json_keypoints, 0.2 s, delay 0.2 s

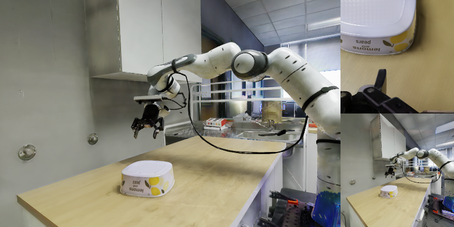R 673 178 137, -23 63 -74, 94 34 0, 88. Camera 69 810 295, 59 -81 -6, -81 -58 -4
{"arm": {"points": [700.6, 102.2, 225.5, 622.0, 159.4, 136.7, 723.8, 196.5, 136.5]}}

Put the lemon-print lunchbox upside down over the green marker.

{"arm": {"points": [701.6, 102.4, 224.7, 623.8, 160.0, 135.4, 725.8, 196.5, 135.8]}}
